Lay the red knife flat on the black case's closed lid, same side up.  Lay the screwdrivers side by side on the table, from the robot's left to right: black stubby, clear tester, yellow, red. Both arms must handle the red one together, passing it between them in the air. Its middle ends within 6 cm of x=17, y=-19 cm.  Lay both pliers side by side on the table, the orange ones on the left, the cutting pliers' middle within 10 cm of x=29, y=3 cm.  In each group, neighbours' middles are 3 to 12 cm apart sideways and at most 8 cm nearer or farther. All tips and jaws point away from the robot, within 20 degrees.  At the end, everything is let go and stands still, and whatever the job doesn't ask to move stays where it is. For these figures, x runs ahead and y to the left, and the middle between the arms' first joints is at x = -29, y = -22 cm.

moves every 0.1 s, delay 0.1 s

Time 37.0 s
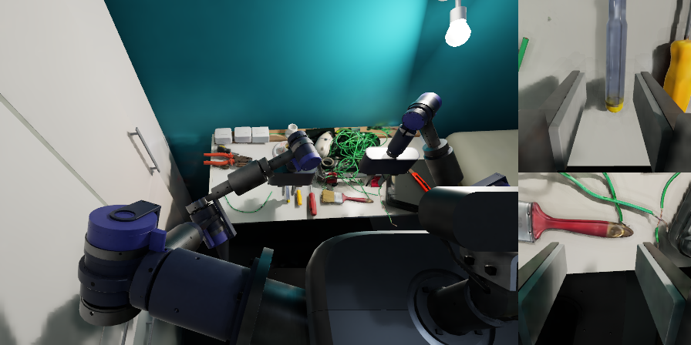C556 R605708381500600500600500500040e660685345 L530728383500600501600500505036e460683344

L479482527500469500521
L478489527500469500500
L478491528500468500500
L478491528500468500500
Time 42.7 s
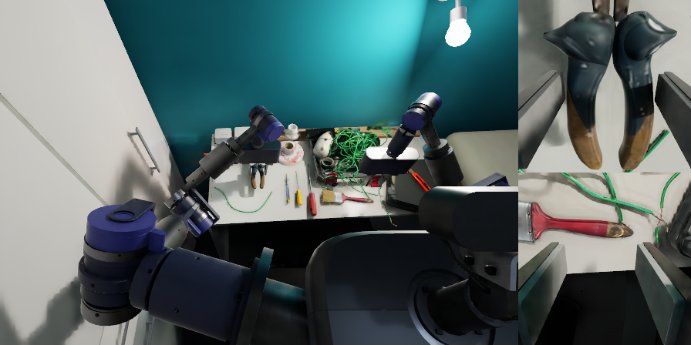C556 R605708381500600500600500500040e660685345 L502726404499600501600501500054e444680348

L500511500
L501521500
L500520500
L499516499
L500508499500500500514
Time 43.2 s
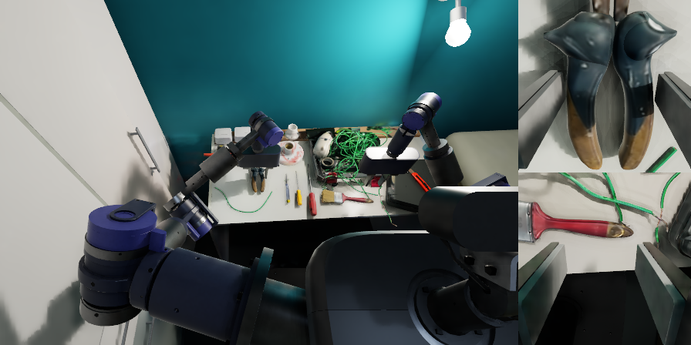C556 R605708381500600500600500500040e660685345 L502732404500600500600500501054e444682346

L500502500500500500513
L500500501500500500509
hold
hold
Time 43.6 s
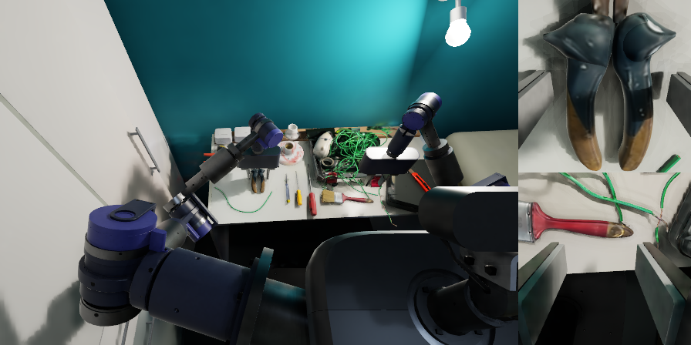C556 R605708381500600500600500500040e660685345 L502734404500600500600500501068e444682346

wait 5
L500491500
L500482500
L501472500500500500506
L501464500500500500506
L500470501
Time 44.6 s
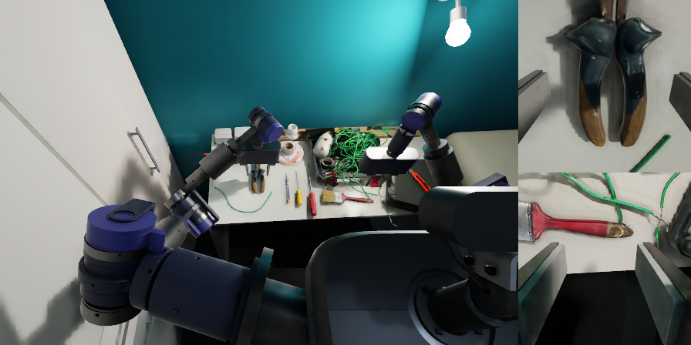C556 R605708381500600500600500500040e660685345 L502725404500600501600500501072e444680348

L500478501
L501489501
L501498500
hold
